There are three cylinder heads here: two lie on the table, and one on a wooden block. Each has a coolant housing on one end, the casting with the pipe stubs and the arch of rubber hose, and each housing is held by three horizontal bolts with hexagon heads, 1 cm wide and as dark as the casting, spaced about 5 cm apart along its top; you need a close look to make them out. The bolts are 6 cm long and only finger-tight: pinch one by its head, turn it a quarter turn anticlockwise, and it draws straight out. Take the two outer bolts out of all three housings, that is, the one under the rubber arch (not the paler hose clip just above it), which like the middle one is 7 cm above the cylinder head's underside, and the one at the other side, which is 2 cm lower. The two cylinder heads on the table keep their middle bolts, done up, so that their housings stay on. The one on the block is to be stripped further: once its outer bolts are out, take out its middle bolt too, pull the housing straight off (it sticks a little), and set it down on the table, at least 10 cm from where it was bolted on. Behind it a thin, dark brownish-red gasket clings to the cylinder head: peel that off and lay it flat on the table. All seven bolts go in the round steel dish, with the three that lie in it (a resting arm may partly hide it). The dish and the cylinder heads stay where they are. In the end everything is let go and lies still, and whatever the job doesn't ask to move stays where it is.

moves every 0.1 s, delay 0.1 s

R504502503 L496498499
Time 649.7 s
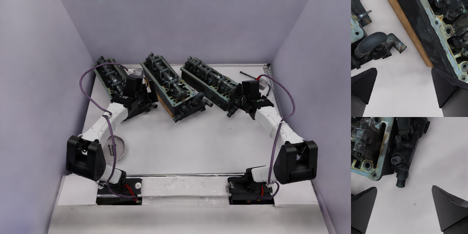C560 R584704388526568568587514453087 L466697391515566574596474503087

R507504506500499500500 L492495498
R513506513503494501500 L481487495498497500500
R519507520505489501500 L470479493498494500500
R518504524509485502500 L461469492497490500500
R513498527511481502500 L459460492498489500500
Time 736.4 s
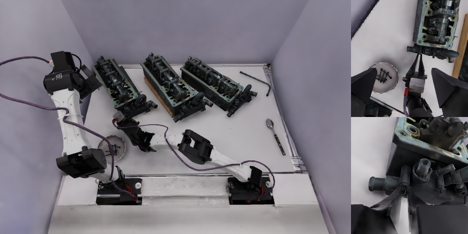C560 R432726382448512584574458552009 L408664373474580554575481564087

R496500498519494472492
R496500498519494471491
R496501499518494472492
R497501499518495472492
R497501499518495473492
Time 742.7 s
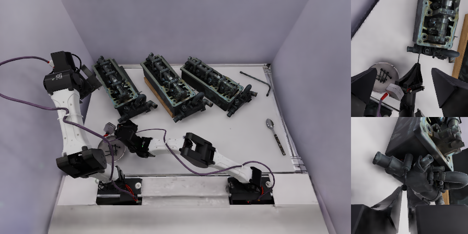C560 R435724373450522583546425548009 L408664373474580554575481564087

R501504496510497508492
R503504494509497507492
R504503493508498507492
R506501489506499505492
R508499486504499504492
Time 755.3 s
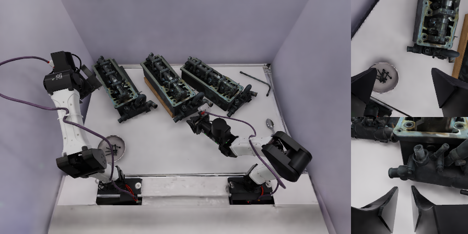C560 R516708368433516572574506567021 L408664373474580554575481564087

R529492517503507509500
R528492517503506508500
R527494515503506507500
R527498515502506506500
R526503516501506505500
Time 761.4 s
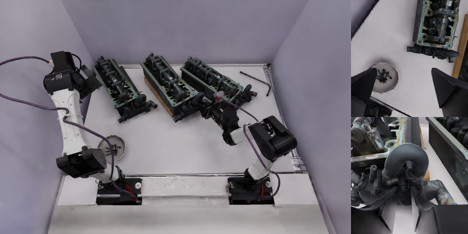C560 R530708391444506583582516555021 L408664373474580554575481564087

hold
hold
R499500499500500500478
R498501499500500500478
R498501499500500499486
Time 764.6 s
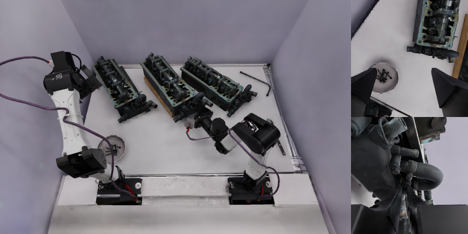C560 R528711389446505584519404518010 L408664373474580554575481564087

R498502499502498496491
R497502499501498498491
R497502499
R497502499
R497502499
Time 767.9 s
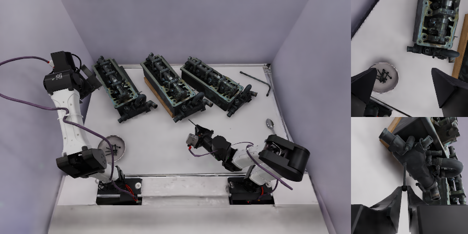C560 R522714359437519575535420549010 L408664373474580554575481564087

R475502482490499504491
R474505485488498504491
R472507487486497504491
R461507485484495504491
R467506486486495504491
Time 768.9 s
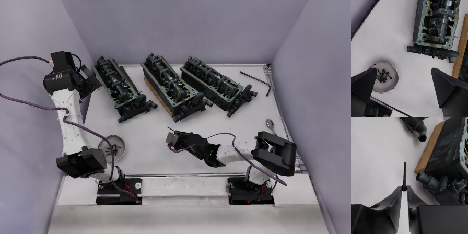C560 R496714351428531562534437570010 L408664373474580554575481564087

R461503488486492504491
R453502488485491504491
R462502488488492504491
R462501487487492504491
R461502486487492504491
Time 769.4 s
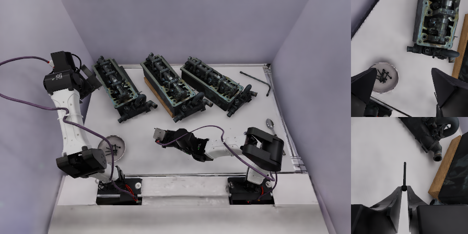C560 R481713351423535553531448579010 L408664373474580554575481564087

R452500487485491505491
R460499487487493504491
R461500485487492504491
R461501484486491503491
R453500485484490504491
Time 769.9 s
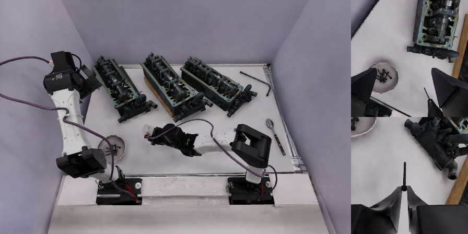C560 R467712350418538543527459587010 L408664373474580554575481564087

R462501486486492504491
R463502485486492503491
R462504485485491503491
R454503486484490504491
R463503486486491503491
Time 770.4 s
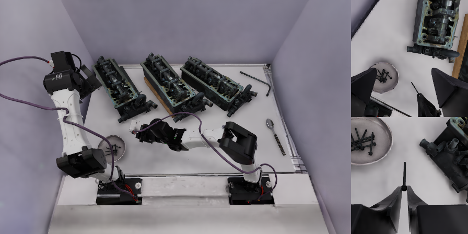C560 R451712349413539531521471594010 L408664373474580554575481564087

R465507482485492502491
R465510479485492502491
R457510478484492503491
R467510478487493502491
R471514474487493501491
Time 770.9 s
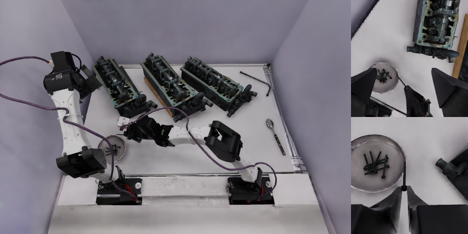C560 R436714348410538520515485598010 L408664373474580554575481564087

R475513472489494501491
R473511474490494502491
R477510476491495501491
R483511479492496501491
R487509483494497500491
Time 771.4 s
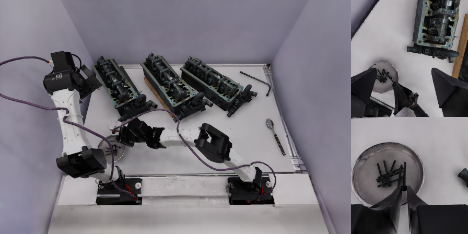C560 R427720342409540512510494599010 L408664373474580554575481564087

R489507485495497501491
R489506486495497501491
R490506485496497501491
R491504485496497501491
R492505486496497501491
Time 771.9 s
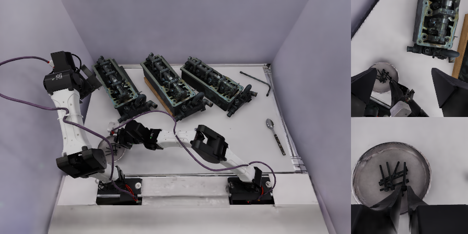C560 R425723341409541510509497600010 L408664373474580554575481564087

R492505487497498502491
R493504488497498502491
R494502488497498502491
R493498489498498502491
R493495489498498503491
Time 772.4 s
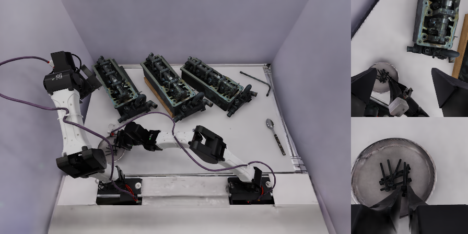C560 R424727340410542509509498600010 L408664373474580554575481564087

R493494489498498503491
R494495489498498503491
R494496490498498503491
R495496493499498502491
R497497498
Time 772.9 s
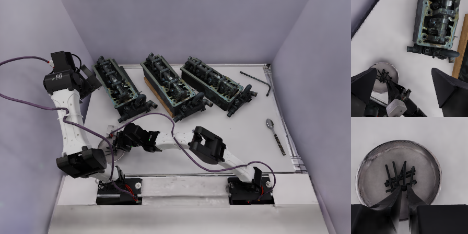C560 R423726338409541507507500600010 L408664373474580554575481564087

R499497501
R500498503
R501499503
R501499503
R501499503
R501499503
R501499502
R501499502
R501500502
R501499502
R501499502
R501499501500501500514
R500499501500501500513
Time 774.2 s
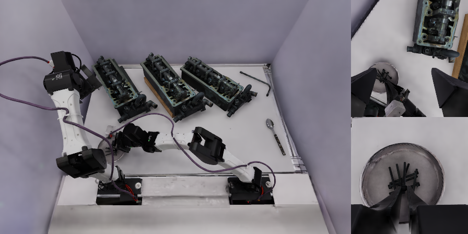C560 R422725337409540506506500600010 L408664373474580554575481564087

R500493501500501500512
R500488501
R501474502
R502460502
R511452507500504501500
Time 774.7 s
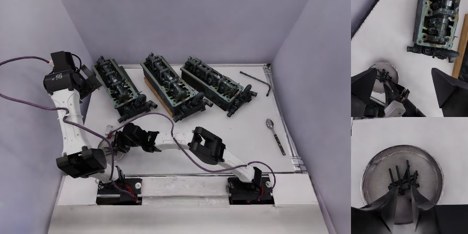C560 R422724337408540506506500600022 L408664373474580554575481564087

R519445511500508503500
R531447517500512506500
R542457521500515506500
R538474521500515505500
R539487521500515505500
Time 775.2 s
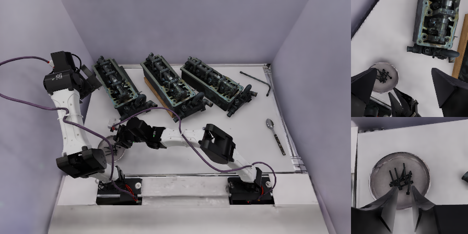C560 R429710340408537512514501599022 L408664373474580554575481564087

R540493519501516506500
R547496517501516506500
R535488514502513507500
R534481516502513509500
R536480517503514511500
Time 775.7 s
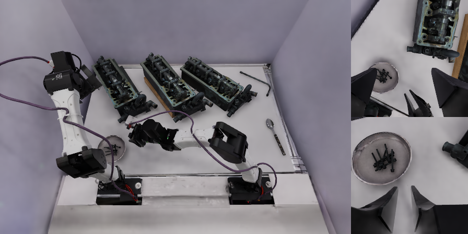C560 R444714345410536526529502596022 L408664373474580554575481564087

R546487516502515509500
R537488513502513508500
R537487513502513508500
R539487513502514509500
R548492512502515508500
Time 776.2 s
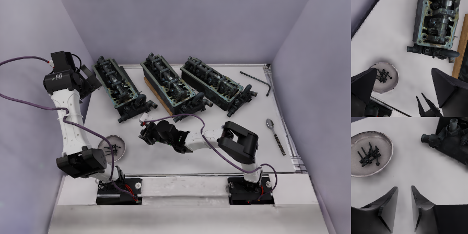C560 R457713349413530538541503591022 L408664373474580554575481564087

R540491512502513507500
R539490512502513508500
R541490512502513508500
R549494511502515508500
R541493510502513507500
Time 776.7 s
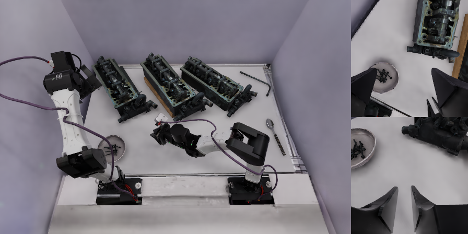C560 R472714352417525550553505585022 L408664373474580554575481564087

R540492511502513507500
R542492511502513508500
R550496511502514507500
R542496510501512506500
R541494511502512507500
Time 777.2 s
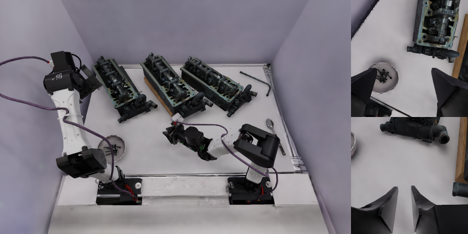C560 R487715356424520561564507577022 L408664373474580554575481564087

R542493511502513507500
R551496512502515507500
R541496510501512505500
R540494512502512506500
R538494513502512506500
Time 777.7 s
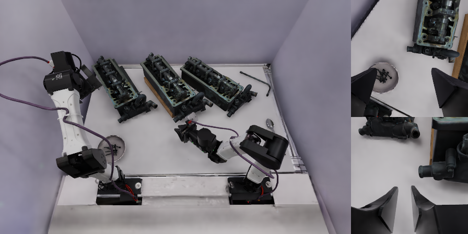C560 R501715360431515571573511568022 L408664373474580554575481564087

R540497512501512505500
R536499514501511504500
R529497513501510504500
R524499512501508503500
R516502510500506502500
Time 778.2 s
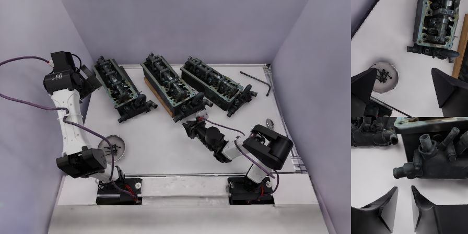C560 R511713367440510579580514559022 L408664373474580554575481564087

R509504508500504501500
R504507506
R501508504
R500506506
R498501508
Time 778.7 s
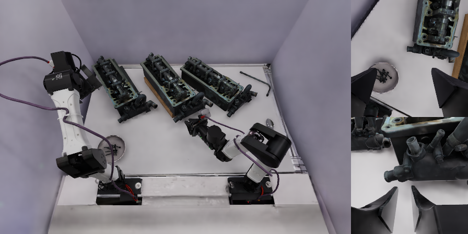C560 R514714369443509581582514556022 L408664373474580554575481564087

R498501508
R498503506
R498504504
R500505503
R500504502
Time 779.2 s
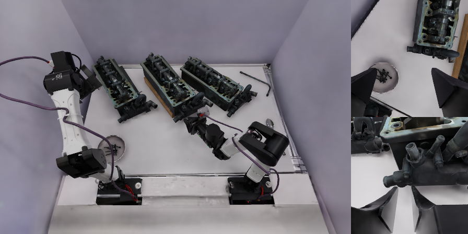C560 R512713372443508582582515555022 L408664373474580554575481564087

R501504501
R501504501
R501504501
R501504501
R501505500
R500504500
R500503500
hold
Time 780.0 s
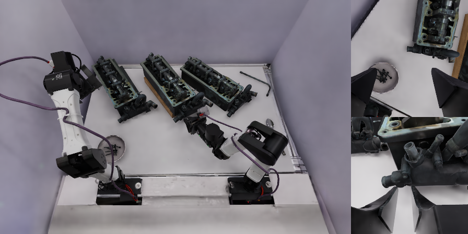C560 R512714372444509582582515555022 L408664373474580554575481564087

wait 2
R499499502
R497499504
R495498506
R495500507498500500500
R496503506
R497505505
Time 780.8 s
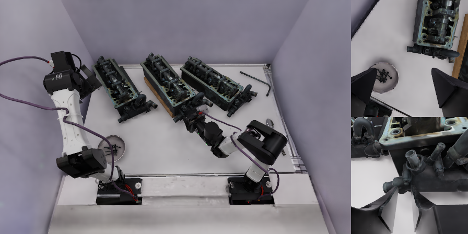C560 R511712374444507582582516555022 L408664373474580554575481564087

R498507504
R498508503498500498500
R498506502
R498505502
R498504502
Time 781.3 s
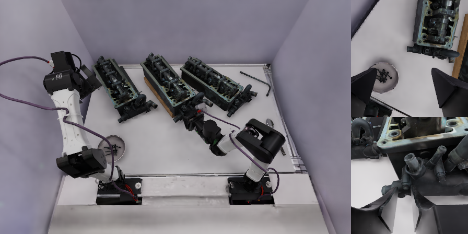C560 R510712376444508582582516554022 L408664373474580554575481564087

R499504502
R499505502
R500505501
R499505501
R500505501
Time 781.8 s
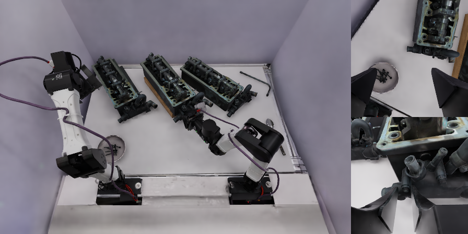C560 R509712377444508582582516554022 L408664373474580554575481564087

R500504501
R500504500
R500503500
R501503500
R501503500
R501503500
R501503500
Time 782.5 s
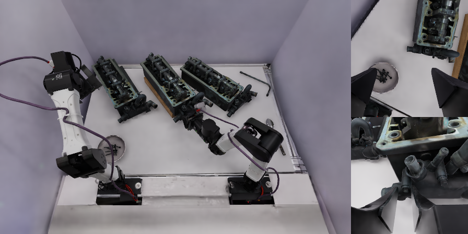C560 R509713377444508582582516555022 L408664373474580554575481564087

R501502500
hold
hold
hold
hold
R501501501500500499478
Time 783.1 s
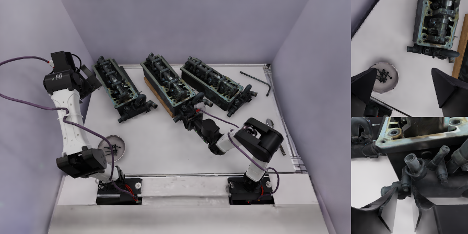C560 R509713377444509582582516555022 L408664373474580554575481564087

R501502501500500499478
R501501500500500499486
R499501499501499499488
R499501500501499498488
R499501499502499496488
R499501499506499491490
R498501499510498486490
R498501499514498479490
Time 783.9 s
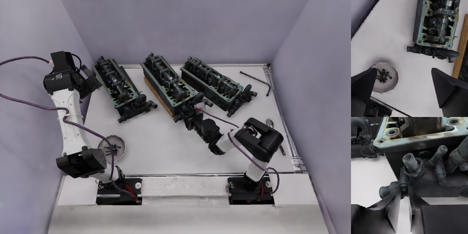C560 R509714378444510582583514554012 L408664373474580554575481564087

R499501499517498475490
R500500500500500500490
R500500500500500500491
R501500501497501505491
R500500500498500503491
